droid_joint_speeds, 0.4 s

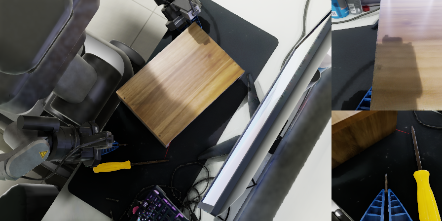R joints 3 -54 65 -124 28 40 -34, 191 -92 17, 53 41 -74, 61 -79 0, 5. L joints 36 19 6 -94 -57 -32 23, 239 317 16, 86 -24 -45, -27 -96 -1, 13. Camera 385 -123 1209, -10 16 -98, 85 52 0

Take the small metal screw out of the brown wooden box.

[0.03, 0.00, -0.02, 0.02, 0.04, -0.04, 0.03, 0.65, 0.01, -0.01, 0.00, -0.01, 0.00, 0.02, 0.00, 0.92]
